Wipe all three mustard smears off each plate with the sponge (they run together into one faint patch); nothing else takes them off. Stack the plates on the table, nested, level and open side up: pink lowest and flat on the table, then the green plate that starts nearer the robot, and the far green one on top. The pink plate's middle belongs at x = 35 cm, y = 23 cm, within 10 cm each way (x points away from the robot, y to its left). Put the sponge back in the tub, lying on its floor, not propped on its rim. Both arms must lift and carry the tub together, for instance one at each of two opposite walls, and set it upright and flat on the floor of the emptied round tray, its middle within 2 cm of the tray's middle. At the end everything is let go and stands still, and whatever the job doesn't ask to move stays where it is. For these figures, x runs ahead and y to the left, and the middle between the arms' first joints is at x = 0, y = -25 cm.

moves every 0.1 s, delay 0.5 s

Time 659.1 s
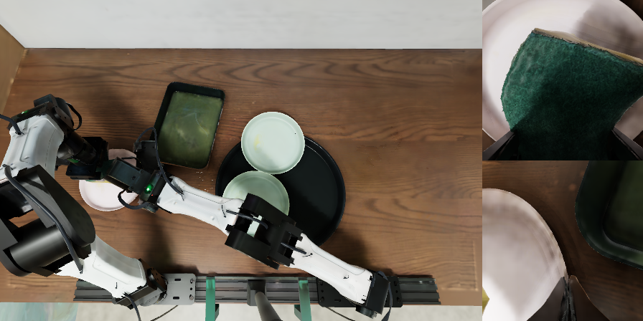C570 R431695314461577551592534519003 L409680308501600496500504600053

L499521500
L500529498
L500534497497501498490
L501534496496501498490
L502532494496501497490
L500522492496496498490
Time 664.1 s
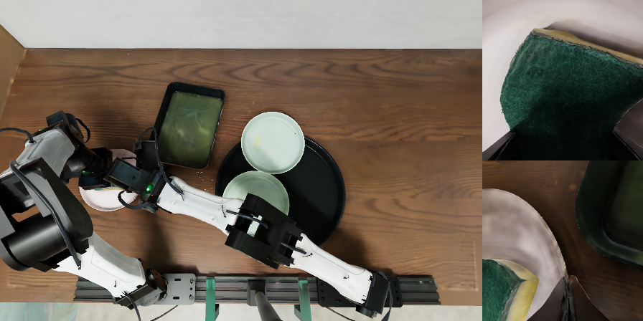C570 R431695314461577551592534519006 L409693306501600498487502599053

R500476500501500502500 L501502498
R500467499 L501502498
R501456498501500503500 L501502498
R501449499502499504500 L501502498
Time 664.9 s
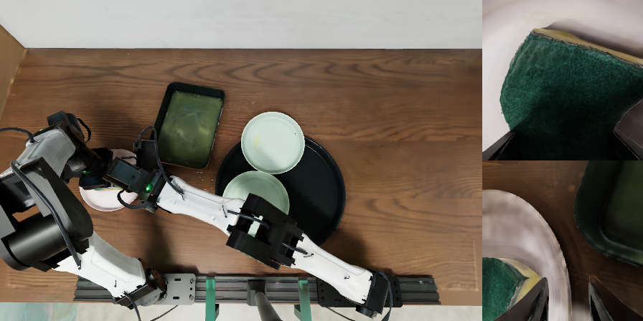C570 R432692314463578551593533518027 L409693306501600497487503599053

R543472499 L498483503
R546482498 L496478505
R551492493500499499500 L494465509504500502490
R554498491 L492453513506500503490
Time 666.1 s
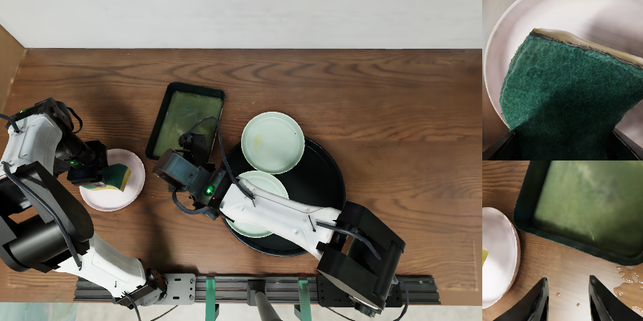C570 R470670308461575552592537516027 L408675306505599490486510599053

R559504487499497499500 L468480513506500504490
R558505487499497499500 L479482509506501504490
R557508486500496499500 L488483505505501504490
R556512486500496498500 L489483504505500504490
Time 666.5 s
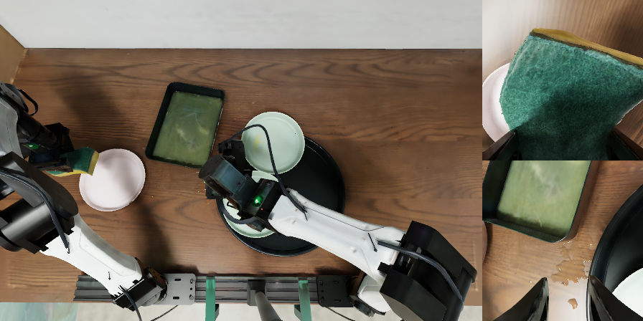C570 R491670304462576553592536514027 L387672312505600492479509597053

R554518485499495498500 L489483504505500504490
R552522485499494498500 L489483504505500504490
R542524486499494498500 L491486502504500503490
R531523488499493499500 L495490500503500502490
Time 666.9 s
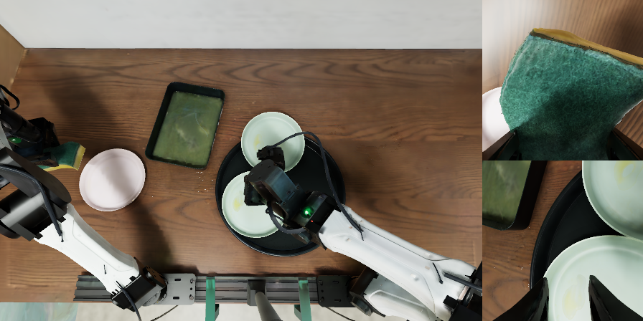C570 R513671301463576553592537512027 L381671314505600493478508597053

R514515492499492499500 L498493500
R504508494499493499500 L499494501
R497503496500494500500 L500494501
R498503497500496500500 L499494501
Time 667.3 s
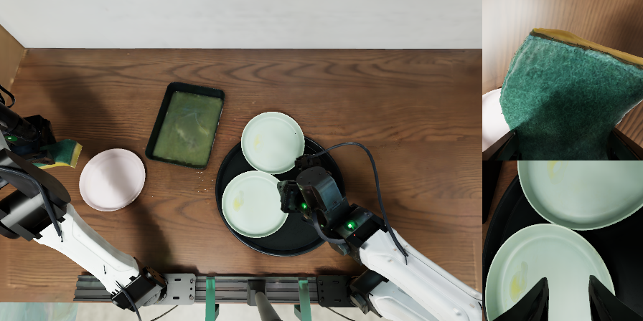C570 R533677298465576554593536509027 L379669315503600496478505597053

R499503497500497500500 L500494501
R500503497499497499500 L500494500
R500502498 L500495500
L500498500
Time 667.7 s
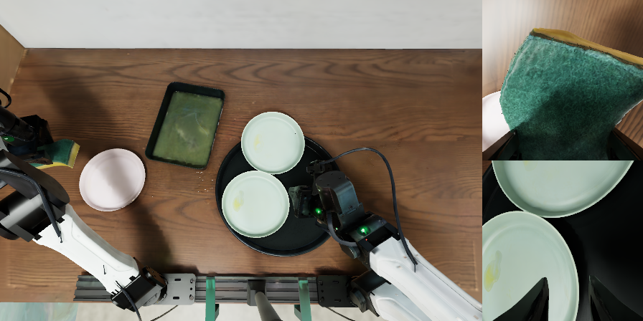C570 R536680296463577553592536512027 L379669315503600496478505598053

hold
hold
hold
hold
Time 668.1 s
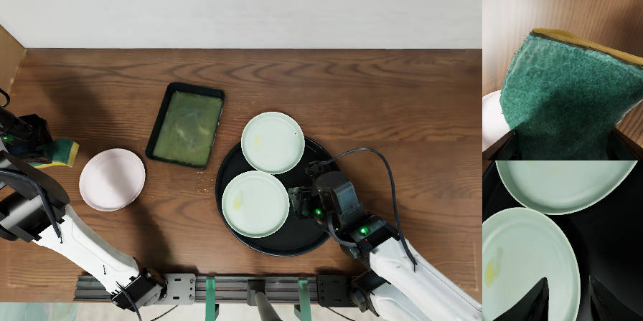C570 R536680296462577552592536514027 L379667315502600497478503598053

hold
hold
hold
hold
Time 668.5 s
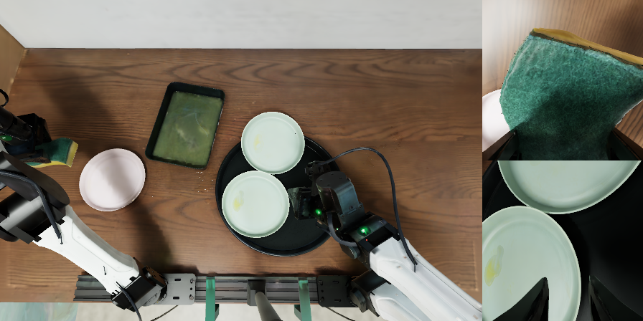C570 R536680296462577551592536515027 L379667315502600497478503598053

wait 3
R496509502
R493518502
R494518500
R496522494
R495519496
R496520495
R498518494
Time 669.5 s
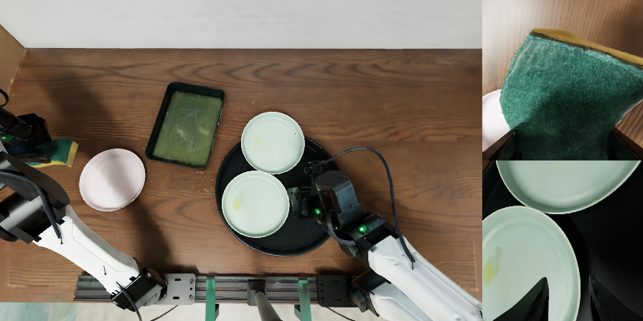C570 R535681297461576552592536516027 L379667315502600497478503598053

R498515495
R498513495
R498513495
R498513495
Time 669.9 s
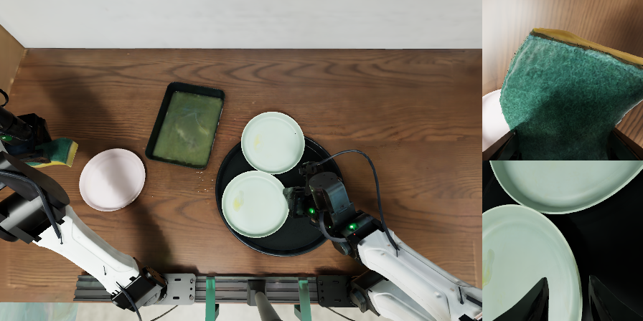C570 R533687297461576551592536516027 L379667315502600497478503598053

R498513495
R499511494
R500508495
R500505496
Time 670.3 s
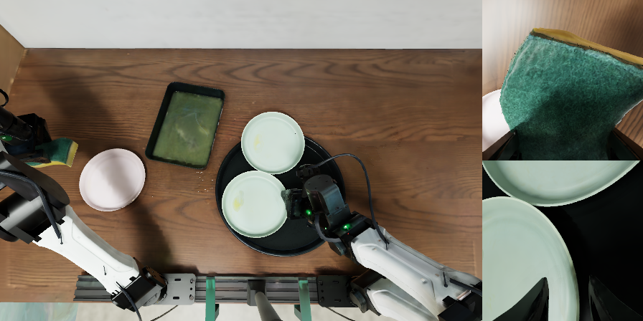C570 R533691297461577551592536516027 L379667315502600497478503598053

R500503496
R500503496
R500503496500501500492
R500502497500501500492
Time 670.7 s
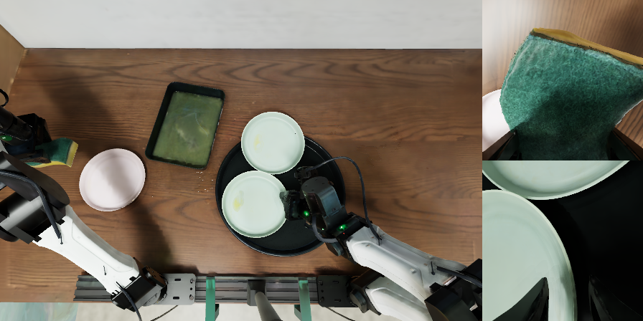C570 R532694297461577551592536515027 L379667315502600497478503598053

R500501498500501500485
R500500499501500500487
R500499500501500500490
R499499500500500500494
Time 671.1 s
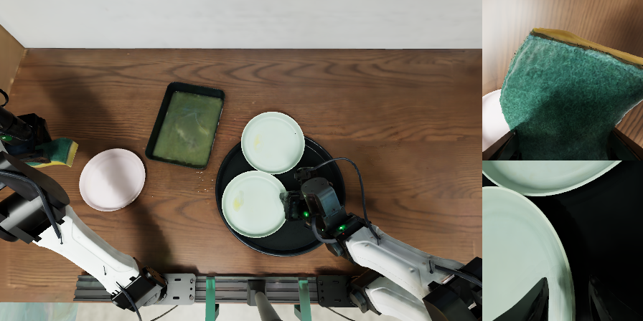C570 R532694296462577551592536515023 L379667315502600497478503598053

R498499500
R498499500
R498499500
R498499500
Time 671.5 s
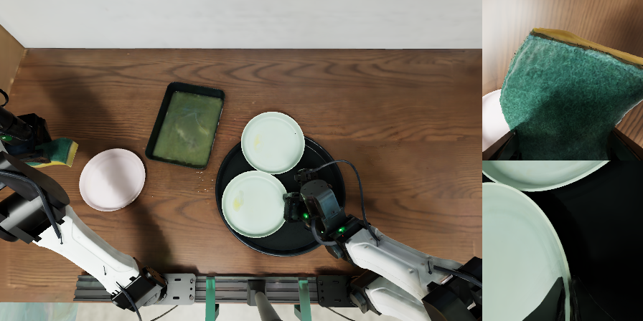C570 R533695296463577552593535514004 L379667315502600497478503598053

R498499500
R498499500
R499499500
R499499501
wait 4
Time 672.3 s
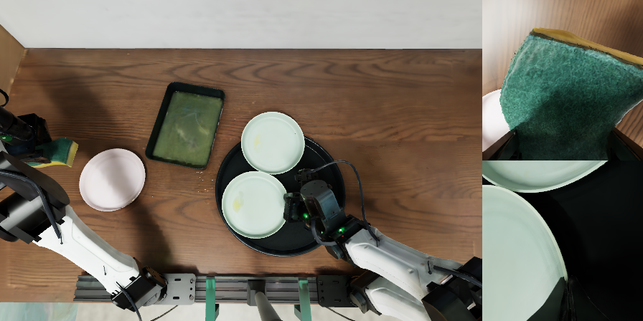C570 R533695296463577552593535514003 L379667315502600497478503598053

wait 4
R502490501
R505481502
R505465504
R502451508503499501497
R493442514504500502497
R485441516504501501497
R469457517504501501497
R455471517504502502497
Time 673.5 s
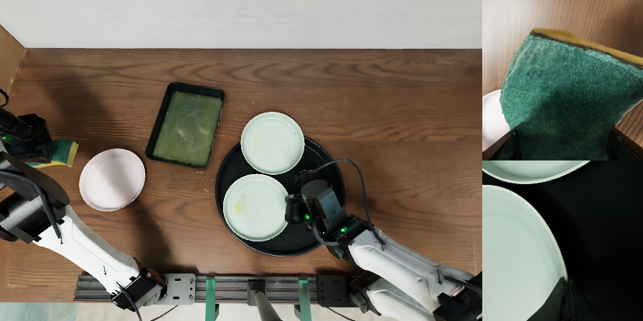C570 R534692293465581547593533513003 L379667315502600497478503598053

R448488517502504502497
R445495518502506502497
R443496520502508502497
R442495521503508502497
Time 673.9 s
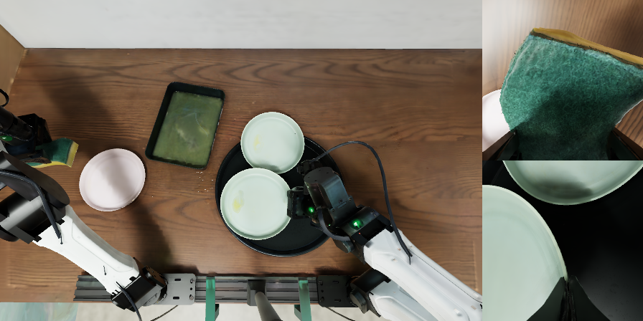C570 R529675295463581546593533517003 L379667315502600497478503598053

R441494522503508503497
R440494522503508503497
R440495522503507503497
R440496521503507503497
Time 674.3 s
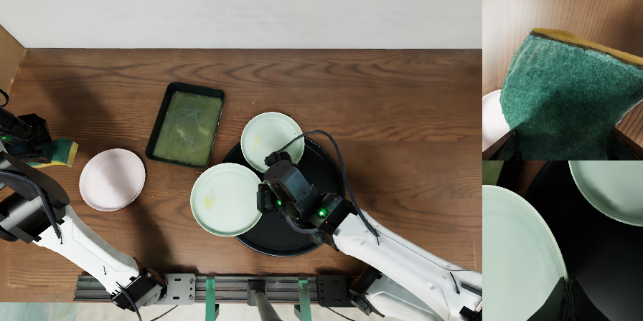C570 R509674298461581544592533521003 L379667315502600497478503598053

R442498519503506502497
R441499519503506502497
R441500519503506502497
R441502520503506502497
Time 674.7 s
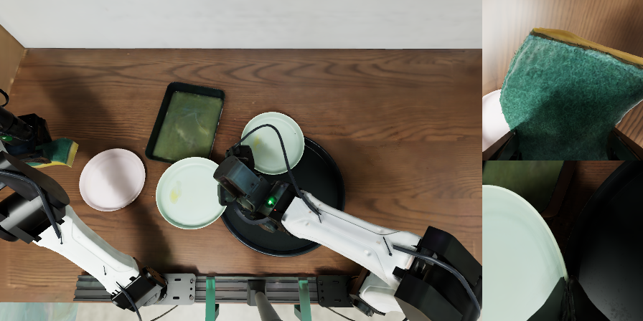C570 R486674302460580545592534521003 L379667315502600497478503598053

R443506519502506502497
R444509519502505502497
R449512518502505502497
R452515517503505502497
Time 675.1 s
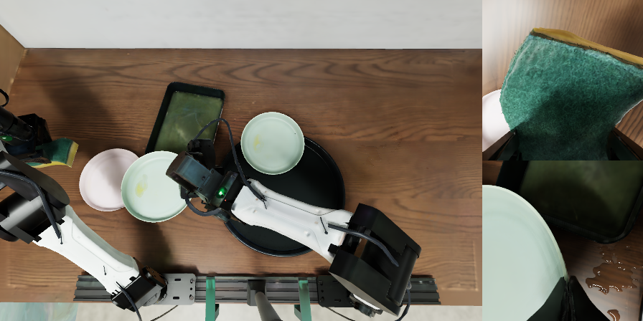C570 R465674306460579545591534521003 L379667315502600497478503598053

R460516516502505501497
R466516515502505501497
R480510512502505501497
R492504510503505502497
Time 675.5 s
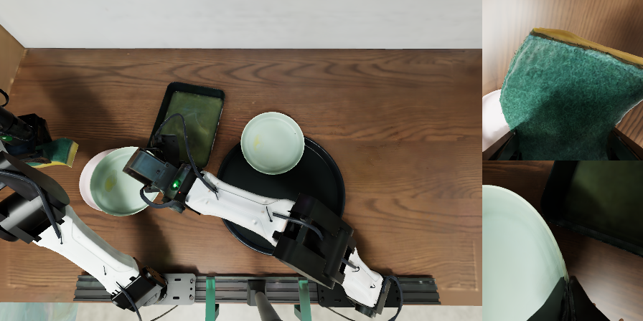C570 R444677310459579545591535521003 L379667315502600497478503598053

R499499509503505502497
R500498509503505502497
R501498508502505501497
R501498508502505501497
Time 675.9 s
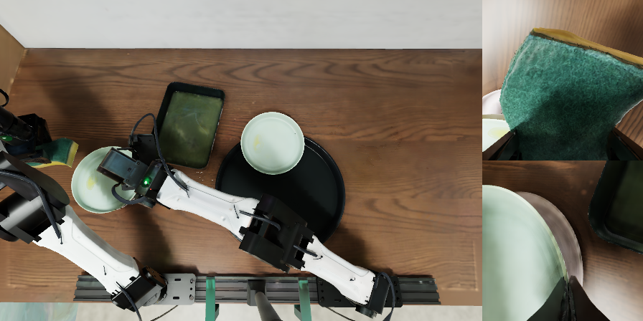C570 R432683312459579545591535521003 L379667315502600497478503598053

R500499507502504501497
R501502505
R501504503
R500503502
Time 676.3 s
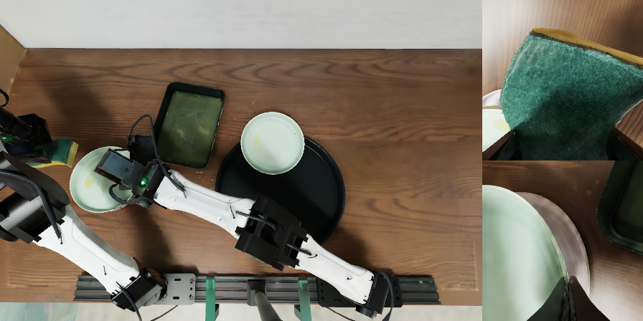C570 R431683312460579546592535520003 L379667315502600497478503598053

hold
hold
hold
hold
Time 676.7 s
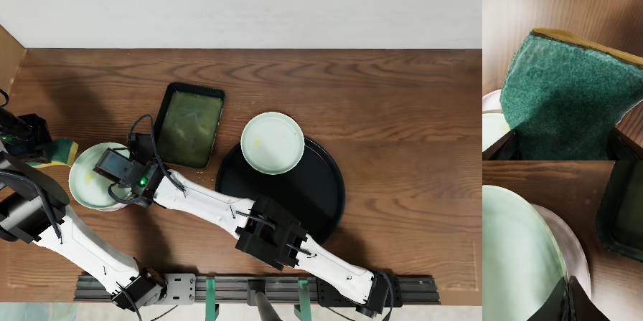C570 R431683314461578549592535518003 L379667315502600497478503598053

hold
hold
R500507501 L511500498500503500490
R499514502499500500497 L522500495500506500490
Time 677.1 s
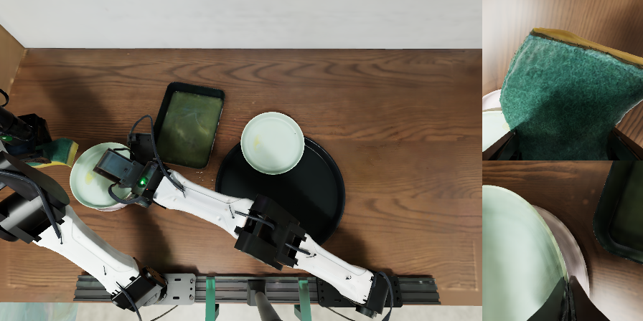C570 R431683314461578549592535518003 L379667315502600497478503598053

R500522501 L539495491501511501490
R502528500497500498497 L552481493504516503490
R503526500497499498497 L559478494506519504490
R504522499498499498497 L558484493506519503490
R505518497498499498497 L546503493504516502490
R507518496497499497497 L535518495503513502490
R508517496497499496497 L520527498502508501490
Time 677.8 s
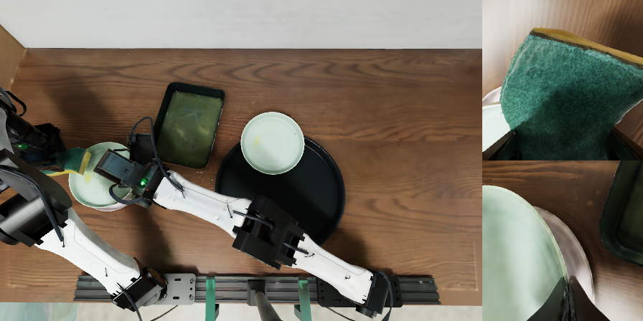C570 R430686315460577549591536518003 L390673311506600492486508599053

R507514496497499497497 L511529498502505501490
R507514496497499497497 L504526501503503502490
R507514496497499497497 L503526501
R505510497498499497497 L503522501
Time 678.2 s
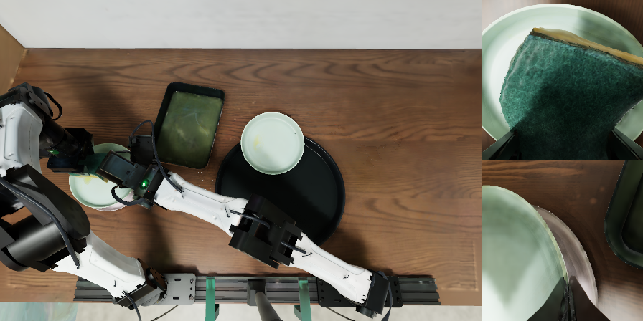C570 R429688315459576550591538518003 L406675309503600495503505600053

R503504499 L503521501
R502502500 L501512498499498500490
L498506496499494500490
L497505491499486500490
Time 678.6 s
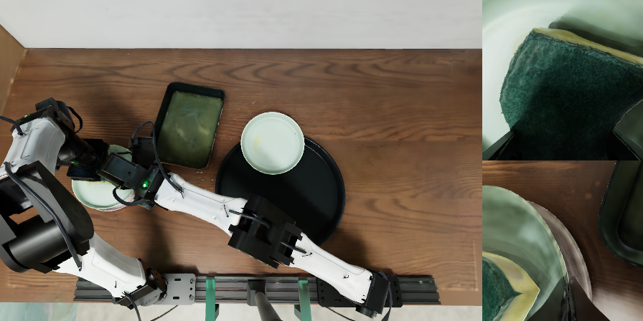C570 R430691314460578549591536518003 L408686308501600497505503600053

L498505486499479500490
L500504484499478500490
L502504483499479500490
L505504488498489500490
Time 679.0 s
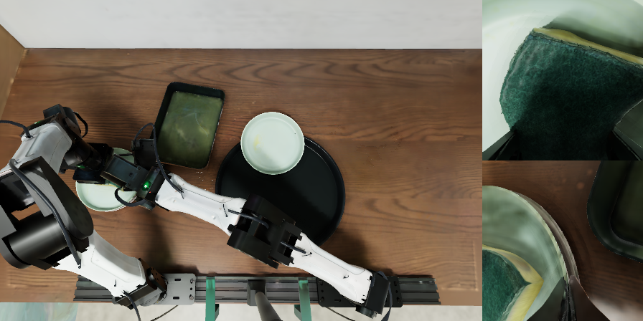C570 R430692314460578548592535518003 L408690308501600497505503600053

L508504493498499499490
L508504500497510499490
L507504505498517499490
L504504509498520500490
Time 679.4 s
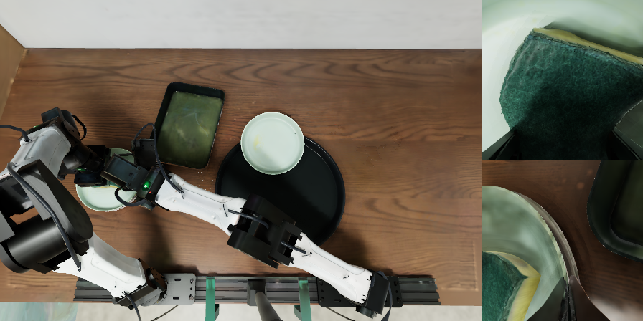C570 R430692314460578548592536518003 L408690306501600499488501599053

L501503511498520500490
L498503506498511499490
L497503501499503499490
L497503495499492500490
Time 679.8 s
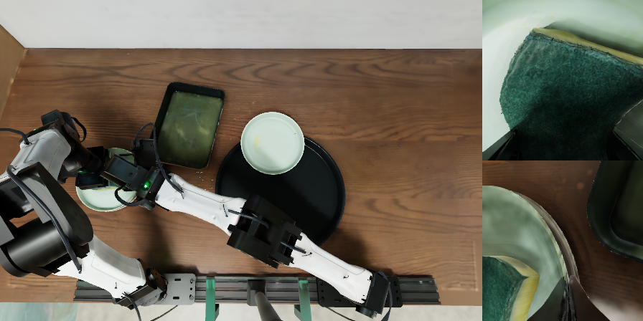C570 R430692314460578548592536518003 L408690306501600499489501599053

L498503490499484500490
L500503487499481500490
L502503485499480500490
L502503490499490500490
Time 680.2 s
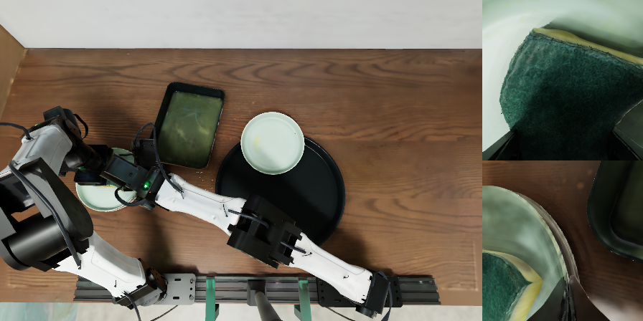C570 R430692314460578548592536518003 L408690307501600497501503600053

L503503496498499499490
L503503499498506499490
L502503502498509500490
L501503502499508500490
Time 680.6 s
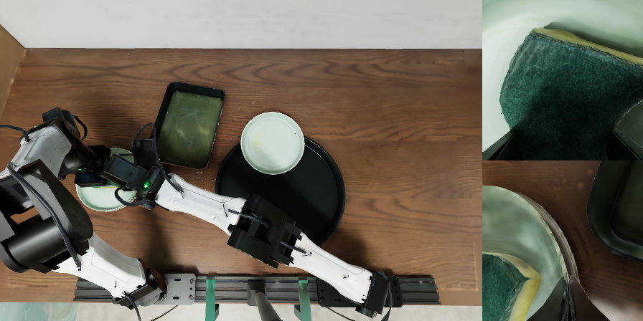C570 R430692314460578548592536518003 L408690306501600498489502599053

L501503501499506500490
L501503501499505500490
L501502500498504500490
L501502500498503500490
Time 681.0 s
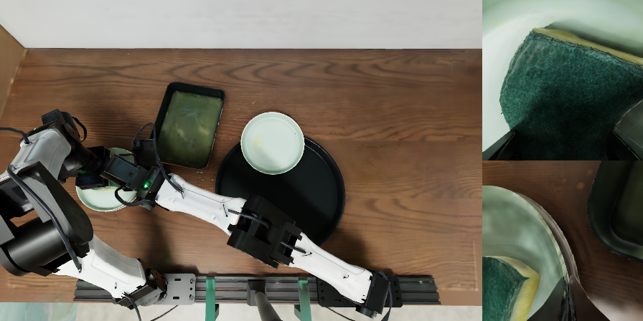C570 R430692314460578548592536518003 L408690305501600498488502599053

L501503501499503500490
L501502501
L501502501
L501502500
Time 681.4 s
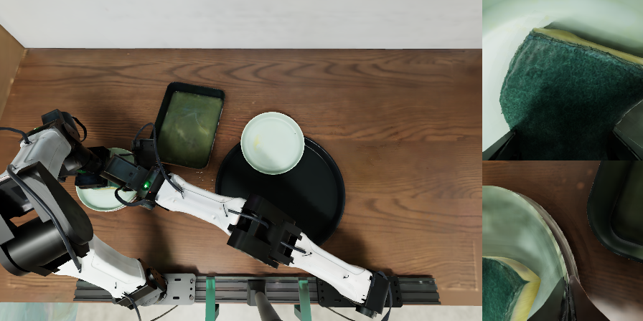C570 R430692314460578548592536518003 L408690305501600498491502600053

L501502500
L501502500
L501502500
L501502500
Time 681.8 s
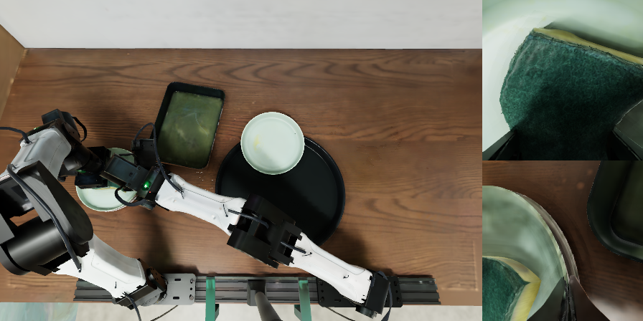C570 R430692314460578548592536518003 L408690306501600498492502600053

R499498501500500501514 L501502500
R497497501501500502506 L501502500
R496494502501500503507 L501502500
R497492504502502503500 L501503499
R496485503502502504507 L501504499
R497480504502502504506 L501505499499500501490
R498472503503502504509 L501506499
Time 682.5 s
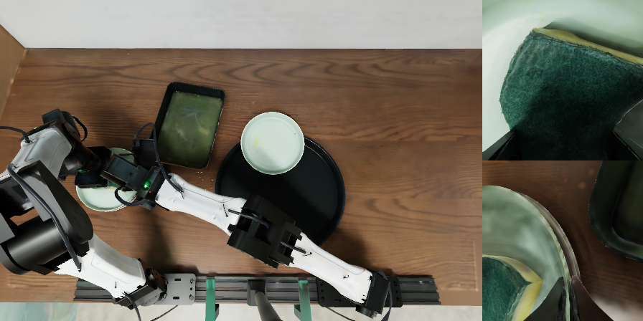C570 R430692313459578547591536519011 L409690306501600498493502600053

R500464503503502504507 L500506498
R503455502503502504508 L500506498
R505446502503503505505 L498506497
R510438505504503505500 L497503497499497502490
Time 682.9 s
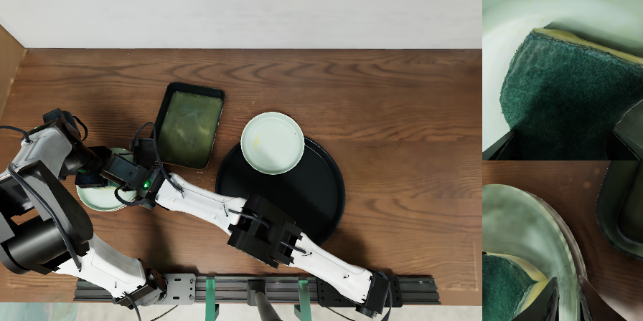C570 R429692313458578546591537519016 L409690306501600498494502600053

R513438507504503506500 L497497497500497502490
R527456508504504504500 L497493498500497502490
R539472509503505503500 L497490499500497502490
R547485509503507502500 L496484500500497502490
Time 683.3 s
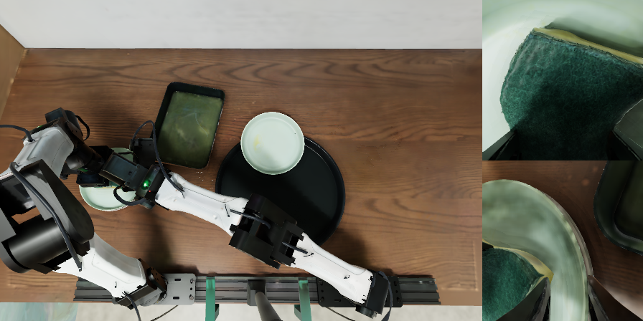C570 R431687312460580545592535519026 L409691306502600497496503600053

R551489509504508502500 L495478502501497502490
R553492509505508503500 L494465505502498503490
R555494509505508503500 L493454508504498503490
R558496509505509502500 L483440514506496504490
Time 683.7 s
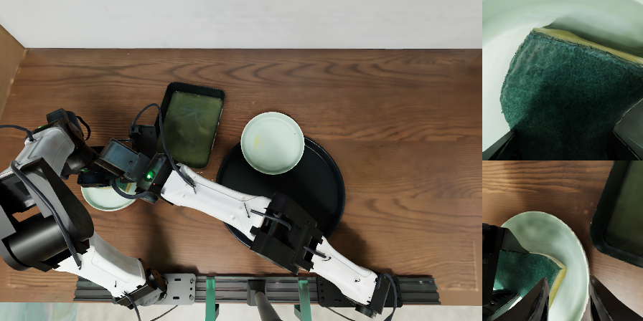C570 R439671314458577549591538519026 L409692306502600497496503600053

R559496509505509502500 L475430517508495505490
R560497509505509502500 L457441523510493506490
R560497509506509502500 L442458523509491505490
R559498509506508502500 L436476521505490503490
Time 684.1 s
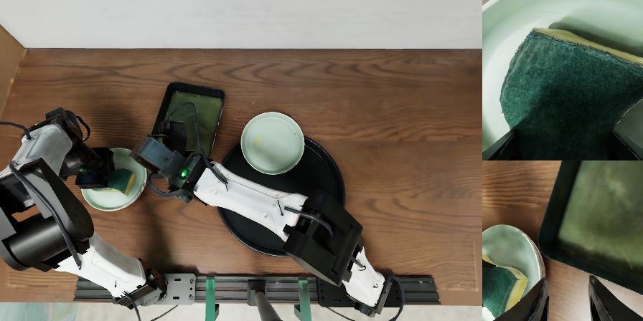C570 R457670317461574554591538514026 L410687303504599490496510599053

R559499509505508501500 L437486518503490501490
R559500509505508501500 L447486516503492501490
R558500508505508502500 L456483514504494502490
R558501507505507502500 L473483510505496503490
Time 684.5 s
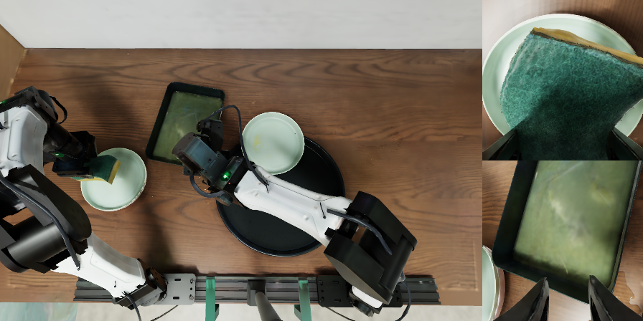C570 R478670321465572560592538508026 L400671309502600495489505599053

R557501506504506502500 L486485507505498503490
R556503506504505502500 L493485503504499502490
R554503505504505502500 L495486503504499502490
R553506504504504502500 L495487502504499502490
